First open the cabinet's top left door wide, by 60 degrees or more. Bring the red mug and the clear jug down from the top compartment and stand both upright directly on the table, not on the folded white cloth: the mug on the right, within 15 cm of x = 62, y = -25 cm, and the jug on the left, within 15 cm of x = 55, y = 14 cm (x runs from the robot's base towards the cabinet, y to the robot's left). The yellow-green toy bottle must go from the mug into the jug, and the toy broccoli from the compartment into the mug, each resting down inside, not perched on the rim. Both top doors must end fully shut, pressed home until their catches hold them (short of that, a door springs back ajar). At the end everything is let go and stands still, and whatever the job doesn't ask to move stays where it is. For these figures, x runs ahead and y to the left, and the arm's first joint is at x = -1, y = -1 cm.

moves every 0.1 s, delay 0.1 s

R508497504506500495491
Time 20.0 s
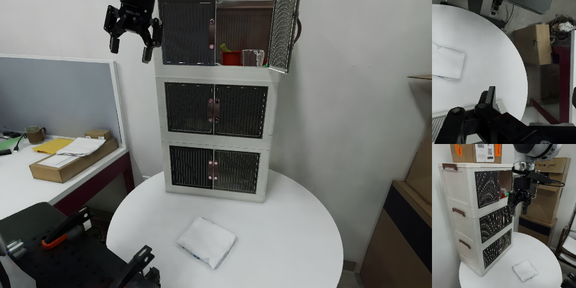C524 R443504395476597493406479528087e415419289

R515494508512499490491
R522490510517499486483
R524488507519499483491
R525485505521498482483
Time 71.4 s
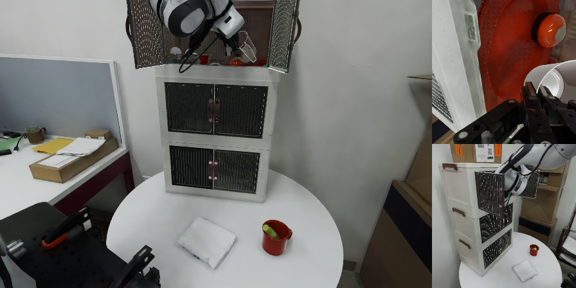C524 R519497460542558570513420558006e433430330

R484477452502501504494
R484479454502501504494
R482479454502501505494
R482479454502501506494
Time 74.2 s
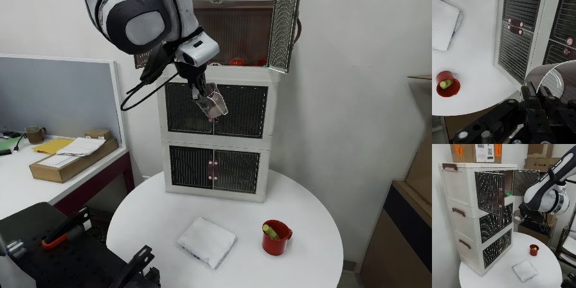C524 R491535404524586545503453588006e421420300

R499532498492496501494
R498534499492496502494
R495539498491496502494
R498531501493497502494
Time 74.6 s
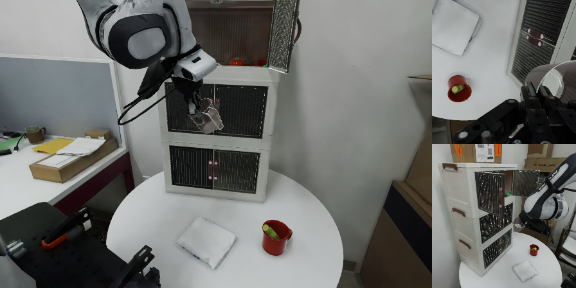C524 R487547400520591537497463593006e424420305

R497533502494497503494
R496535503494497503494
R494540502493496503494
R497532504494496502494
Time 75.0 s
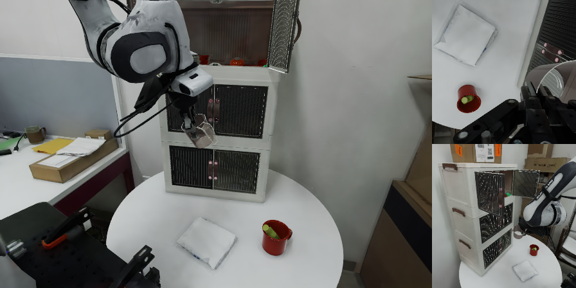C524 R483557398516594531495469595006e427422310

R495534506495496503494
R493535508495496503494
R491540510495495504494
R496532512496496503494
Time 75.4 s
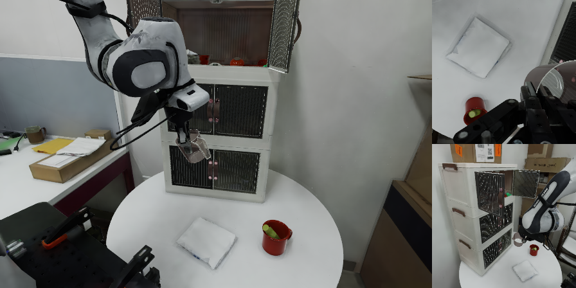C524 R478569395510597524490477597006e431424316

R495534515497497504494
R494536517497497505494
R490541518496496506494
R495534518497497505494
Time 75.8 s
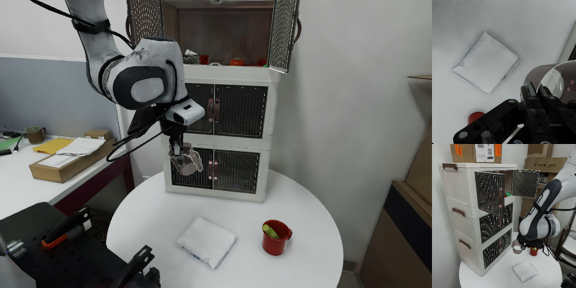C524 R472579394505598518486482597006e435428323

R495536518498498506494
R493537519498498507494
R489541520498497508494
R493534520498498507494
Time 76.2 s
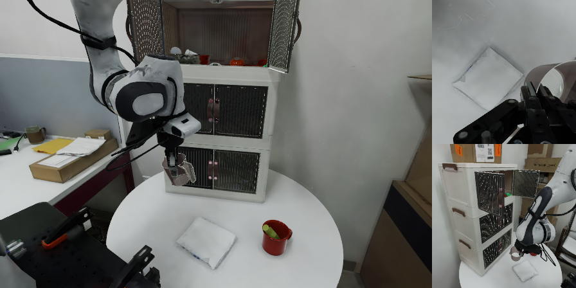C524 R467587394499599515483486597006e439432329

R491537520498499508494
R489539521498499509494
R485543521497498510494
R490536520498499509494
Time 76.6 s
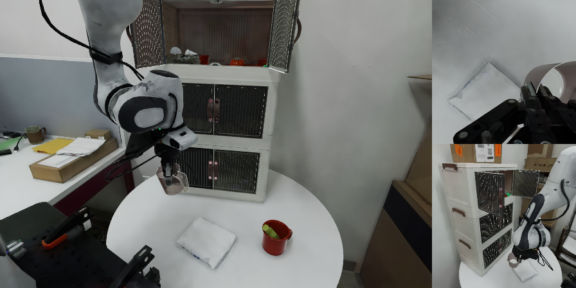C524 R460598396492599510480488597006e445438337

R489537520498499509494
R487539520497499510494
R483543520497498511494
R488536519498499510494
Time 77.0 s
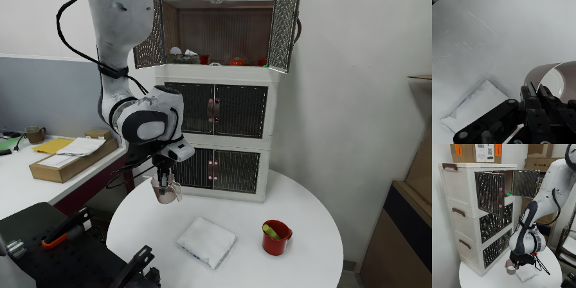C524 R454608397485599506477491597006e449446343

R489540519498499509494
R491543518498499509494
R490548518498499509494
R493541518499500508494
